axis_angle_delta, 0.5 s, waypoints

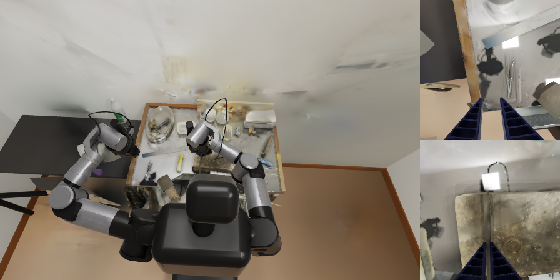R 455 37 52, 17 -2 -98, -11 -99 0, 7. L 378 386 157, 24 -2 -97, -9 -100 0, 25. Camera -116 -13 1169, 52 1 -86, 5 -100 2

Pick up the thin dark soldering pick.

right position: 0.1 0.8 -0.2; rotation: 0.47 -0.68 0.57 0.3; gripper: 0.0
left position: 0.0 0.0 0.0; gripper: 2.4
